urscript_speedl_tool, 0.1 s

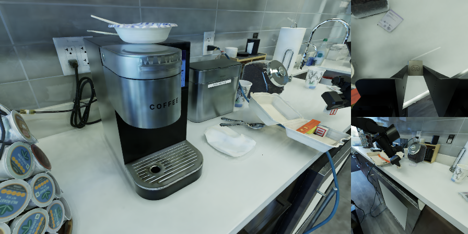R 654 326 664, -7 86 51, 98 -3 18, 26. Camera 381, 0 49 87, 100 -1 0

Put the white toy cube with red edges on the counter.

speedl(in_tool([0.018, 0.078, 0.071, -0.22, -0.04, 0.15]), a=5)
rq_move(210)
